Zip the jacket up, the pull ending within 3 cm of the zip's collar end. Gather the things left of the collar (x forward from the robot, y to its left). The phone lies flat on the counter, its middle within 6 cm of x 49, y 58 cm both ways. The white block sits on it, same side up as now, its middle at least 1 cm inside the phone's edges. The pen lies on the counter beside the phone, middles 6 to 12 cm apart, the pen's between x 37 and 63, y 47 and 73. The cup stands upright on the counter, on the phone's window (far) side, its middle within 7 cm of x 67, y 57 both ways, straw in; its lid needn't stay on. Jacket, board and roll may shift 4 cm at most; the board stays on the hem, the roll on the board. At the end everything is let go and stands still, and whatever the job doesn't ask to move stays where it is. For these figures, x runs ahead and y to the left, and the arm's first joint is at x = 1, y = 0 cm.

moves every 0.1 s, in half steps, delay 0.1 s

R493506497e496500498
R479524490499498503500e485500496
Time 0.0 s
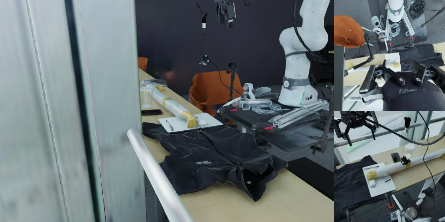C520 R566512548523596516516513402089e665442567

R457554479498496504500e467500491
R433590465497494507500e447502485
R416624453496492508500e425506478
R403656442494490509500e407510473
R400680434492488510500e394518468
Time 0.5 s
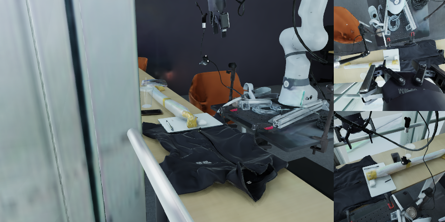C520 R555527542517597515519512403089e657443564

R406696428491488511500e386526466
R417708426489488509500e381534462
R428712425488488511500e382542461
R444712427488490511500e384548460
R459708431486490512500e391554460
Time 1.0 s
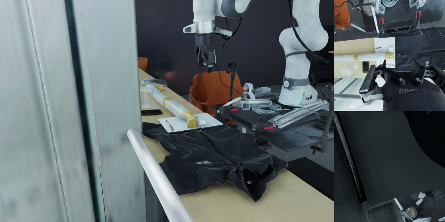C520 R540567528509599510527507404089e637449558

R475696437486492512500e399556462
R489678445488494511500e412558465
R499654452487494509500e426554468
R505626461488496508500e439548474
R506594469490498507500e455538480
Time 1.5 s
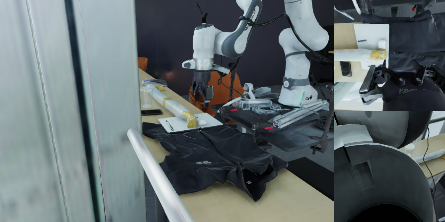C520 R538601518502600503532502405089e620458552

R504560478493500504500e472526487
R503528486e488512493
R499506491
R498496494
R498494494
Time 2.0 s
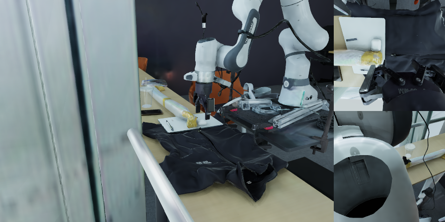C520 R539609516501600501533501406089e615463550

R498494494
R498494494
R499496496
R501496497
R502496499
R502496499
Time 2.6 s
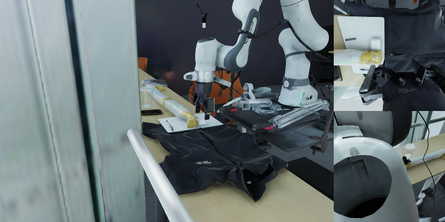C520 R538609516501600500532500405089e615463550

R503496501
R503496501
hold
R504498502
R504500502
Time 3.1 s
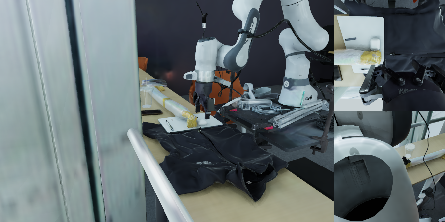C520 R538609515500600500532500405089e615463549

R504500502
hold
hold
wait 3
R496530505500500500460
R494560509500500500460
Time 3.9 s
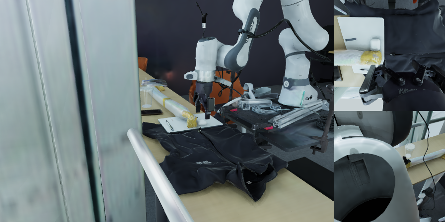C520 R539609516501600500532500405087e615463549

R492574510500500500460
R488584508500498500460
R486582504500498500467
R483570500499498503477
R479560497499498503487
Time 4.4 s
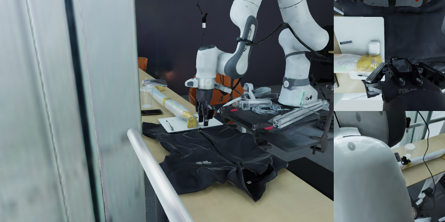C520 R540619517501600500531499405038e611467548

R478544496
R478534496
R478524496
R478520496
R479518497
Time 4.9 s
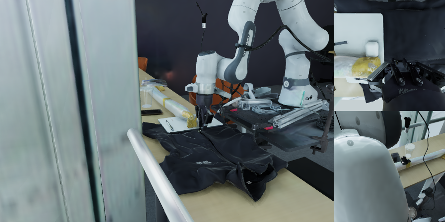C520 R540623517501600499531499405034e608470547

R481518496
R484518498
R487514499
R493508500503496501466
R497502502503496501466
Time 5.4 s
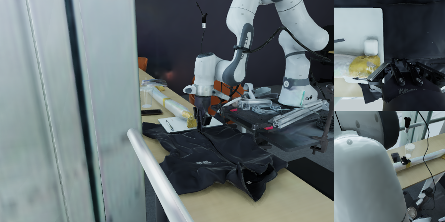C520 R538625517500600500532500405031e606472547

R499498503500498500469
R503496501500500500479
R504498499499500498489
R504498499499500498493
R504498499499500498493
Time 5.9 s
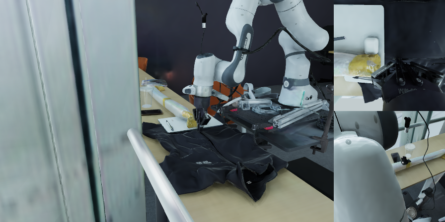C520 R537625517500600500532500405007e606473546

R504498499499500498493
R504498499
R504498499
R504498499
R504498499
R513496472
R523496444
R529494421
R533496406
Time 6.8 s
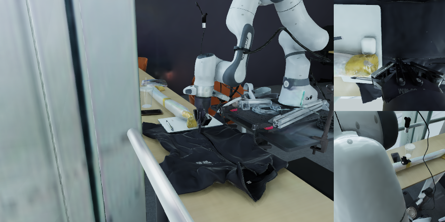C520 R539625512500600499533499406007e607473545

R534496400
R533498403
R530502405
R528506406
R524510407
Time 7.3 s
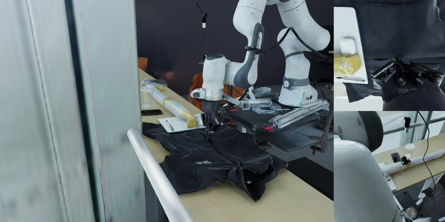C520 R546624495500600499533499406007e610473538

R523514405
R522516403
R520516405
R522514403
R523514402
